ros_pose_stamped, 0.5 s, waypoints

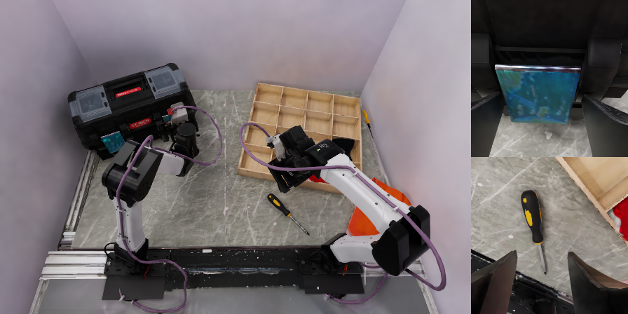R 216 -168 144, 29 21 -93, 57 -82 -1, 55. L 487 222 111, 90 43 -8, 43 -90 1, 82. Camera -178 11 956, 52 -2 -86, -1 -100 1
right_pose: {position: {x: 0.2157, y: -0.1682, z: 0.1441}, orientation: {x: -0.939, y: -0.291, z: -0.173, w: 0.058}}
right_gripper: {position: 0.0550}
left_pose: {position: {x: 0.4865, y: 0.2223, z: 0.1106}, orientation: {x: -0.717, y: -0.166, z: -0.661, w: 0.145}}
left_gripper: {position: 0.0823}

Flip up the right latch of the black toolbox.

right_pose: {position: {x: 0.2157, y: -0.1682, z: 0.1441}, orientation: {x: -0.939, y: -0.290, z: -0.172, w: 0.058}}
right_gripper: {position: 0.0559}
left_pose: {position: {x: 0.4801, y: 0.2191, z: 0.1014}, orientation: {x: -0.736, y: -0.157, z: -0.641, w: 0.151}}
left_gripper: {position: 0.0454}
